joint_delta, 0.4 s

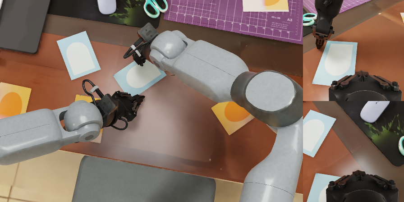R joints 21 80 -98 65 101 -26 0, 572 90 9, 24 36 -90, 83 -55 0, 2. L joints 30 -43 46 -103 -58 28 -21, 432 45 8, 52 -43 -74, -64 -77 1, 3. Camera 128 -39 1301, 22 4 -97, 19 -98 0

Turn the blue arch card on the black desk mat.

R503488495509494503494501 L526534510500539411521499
